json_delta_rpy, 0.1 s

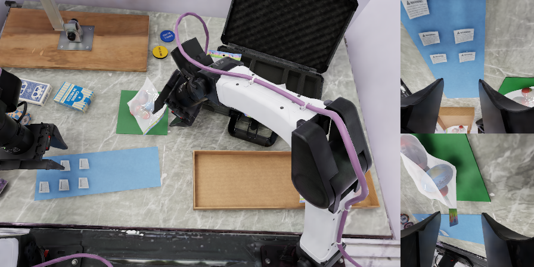R 349 34 66, 23 41 -88, -38 -80 -47, 52. L 221 274 82, 0 -7 -100, 100 1 -1, 46. Camera 13 4 707, 41 -9 -91, 0 -100 9

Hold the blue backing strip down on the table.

{"right": {"position": {"x": -6.8, "y": 2.3, "z": 7.3}, "rotation": {"roll": -0.1, "pitch": -2.6, "yaw": 3.1}}, "left": {"position": {"x": 3.0, "y": -2.5, "z": -4.9}, "grip": 0.54}}
